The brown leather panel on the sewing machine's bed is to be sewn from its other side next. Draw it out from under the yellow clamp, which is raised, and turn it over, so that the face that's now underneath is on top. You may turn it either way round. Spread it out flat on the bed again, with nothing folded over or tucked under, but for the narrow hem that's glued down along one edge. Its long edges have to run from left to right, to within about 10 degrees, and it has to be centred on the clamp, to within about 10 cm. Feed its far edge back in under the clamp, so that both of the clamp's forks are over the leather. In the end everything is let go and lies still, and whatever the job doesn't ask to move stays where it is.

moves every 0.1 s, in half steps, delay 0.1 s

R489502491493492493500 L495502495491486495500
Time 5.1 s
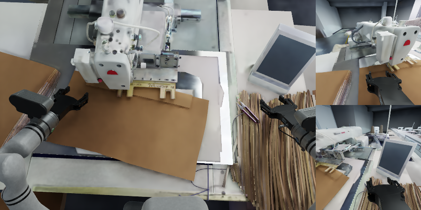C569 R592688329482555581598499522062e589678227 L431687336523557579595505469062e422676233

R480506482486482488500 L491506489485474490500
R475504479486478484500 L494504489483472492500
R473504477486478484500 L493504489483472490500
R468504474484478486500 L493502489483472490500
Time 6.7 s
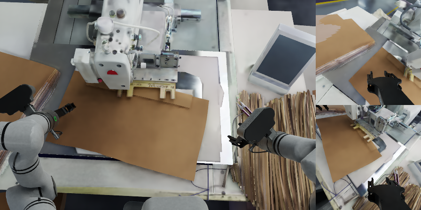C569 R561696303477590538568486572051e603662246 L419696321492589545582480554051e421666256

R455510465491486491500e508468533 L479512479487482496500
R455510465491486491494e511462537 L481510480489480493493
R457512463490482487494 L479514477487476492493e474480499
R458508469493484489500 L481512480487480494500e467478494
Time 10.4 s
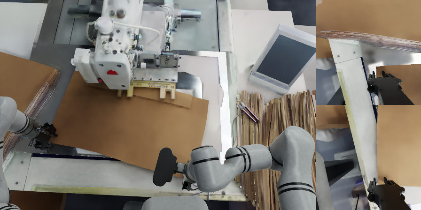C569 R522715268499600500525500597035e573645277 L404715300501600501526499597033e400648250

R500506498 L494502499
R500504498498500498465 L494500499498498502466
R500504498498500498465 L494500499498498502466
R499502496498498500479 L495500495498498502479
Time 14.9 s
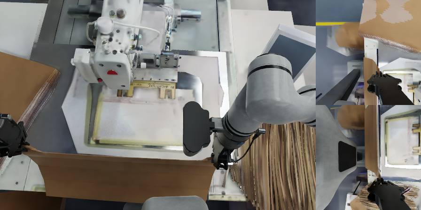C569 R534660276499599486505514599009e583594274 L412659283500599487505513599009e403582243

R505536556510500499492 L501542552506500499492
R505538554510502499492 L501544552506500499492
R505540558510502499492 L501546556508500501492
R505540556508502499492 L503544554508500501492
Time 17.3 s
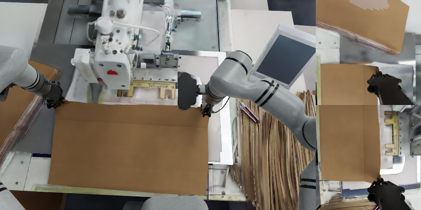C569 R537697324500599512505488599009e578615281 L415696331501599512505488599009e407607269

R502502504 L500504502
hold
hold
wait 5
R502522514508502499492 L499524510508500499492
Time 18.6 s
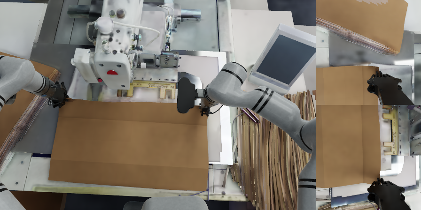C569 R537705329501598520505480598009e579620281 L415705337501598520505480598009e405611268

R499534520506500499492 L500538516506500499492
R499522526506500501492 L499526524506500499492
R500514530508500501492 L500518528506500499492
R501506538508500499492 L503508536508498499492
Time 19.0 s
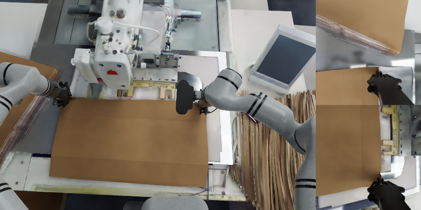C569 R537711335501597525505475597009e578624281 L415711341502597525506475597009e406616269

R504502544510500499492 L504500544510500499492
R503496556514502500492 L503496558514500500492
R502496564514500500492 L505498566516498500492
R505496570518500498492 L507498572518500498492
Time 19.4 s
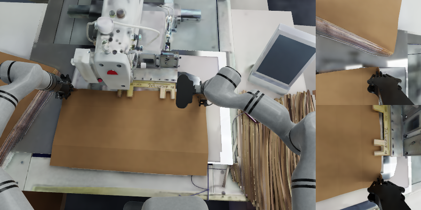C569 R538712345501594533505467594009e576626281 L415711351502594533505467594009e408619272

R503496572520502497492 L505498572520500497492
R501498554514500500492e484520500 L503500554514498498492
R503498556516500500492e488522500 L505500554516500500492
R505500558518502500492 L506498560520500499492
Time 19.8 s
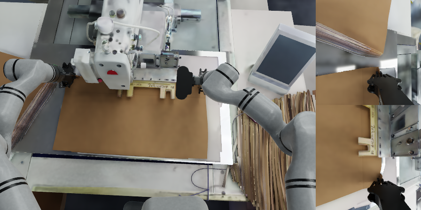C569 R538711358502589545504455589009e572628281 L416711365502590544505456589009e412623275

R503498554518502500492 L505498556518500498492
R502498530510500499492 L502502530510500499492e511524505
R501496526510500499492 L503500526510500499492
R502494532512500498492 L503502524510500499492
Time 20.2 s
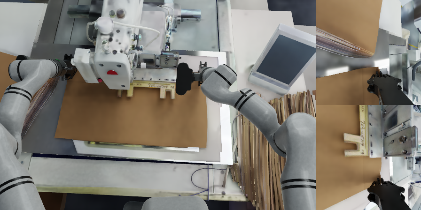C569 R539710367503584553505446584009e570630281 L417710374503584554505446584009e415627276

R502496528510500499492 L501502524508498499492
R501498522508500501492 L503502522508500499492
R501498520506500501492 L503498522508500499492
R502498516506500499492 L502500518508500499492
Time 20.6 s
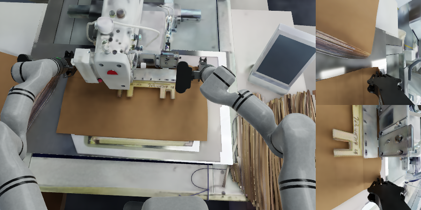C569 R539710372503581559504441581009e569632281 L417710379503581559505441581009e417629277

R500498516506500499492 L502502514
R500496518506500499492 L502500516506500499492
R500496516506500501492 L502500516506498497492
R500496512 L501500508
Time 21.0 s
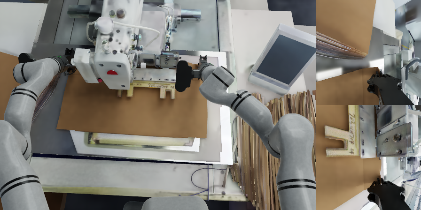C569 R540709375503579562504438578009e568632281 L417709382503578562505438578009e418631278

L502502502
hold
hold
hold
R500500500500502500516 L502500500502500500515
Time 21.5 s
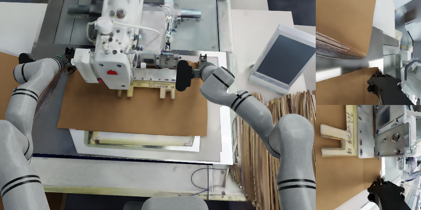C569 R539709376503578563504437578009e568632281 L417709383503578563504437578009e418631278

R500498500500502500516 L502500500502500500515
R503482490498500498526 L498484488498502500526
R499464480496498501517 L491466479496500501517
R513446458494500501524 L476444459494500501524
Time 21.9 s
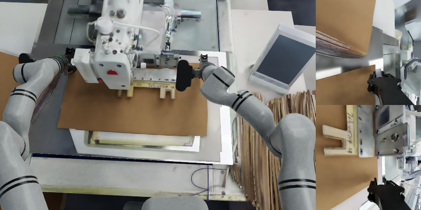C569 R540707375503578562504438578032e570631281 L418707381504578562504438578031e416629276

R523436441492502501516 L466436440492500501517
R529438432492500501519 L457436431490500503520
R529442430492500501512 L458444427490500503512
R521468459494500499507 L474468455494498501507
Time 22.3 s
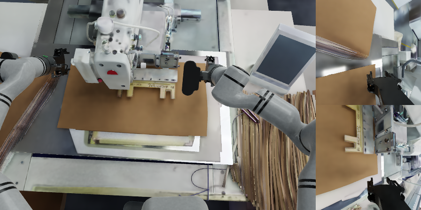C569 R544696362503582557504443582058e581623280 L413696370504582557505443582057e406619270

R507488491 L486490484
L501500496
R496498499 L501502496
hold
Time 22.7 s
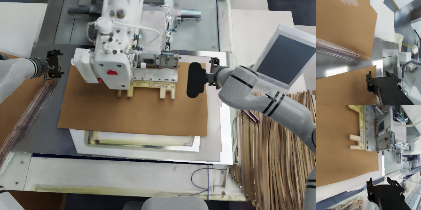C569 R546693359503583556504444583062e585620279 L410693366503583556505444583061e403616266

hold
hold
hold
hold
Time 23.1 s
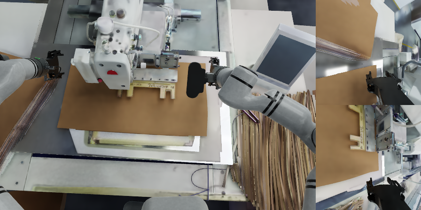C569 R545693359503583556504444583062e585620279 L410693366503583556504444583061e403615266

hold
hold
hold
hold
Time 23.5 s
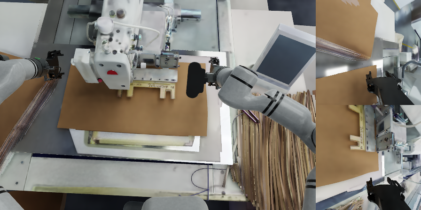C569 R545693359503583556504444583062e585620279 L410693366503583556504444583061e403615266

hold
hold
hold
hold
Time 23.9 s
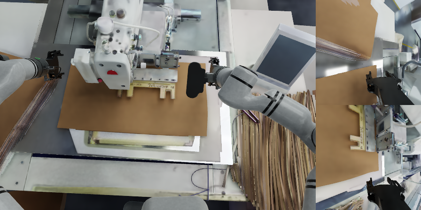C569 R545693359503583556504444583062e585620279 L410693366503583556504444583061e403615266

hold
hold
hold
hold
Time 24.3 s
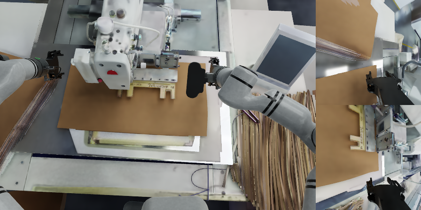C569 R545693359503583556504444583062e585620279 L410693366503583556504444583061e403615266

done
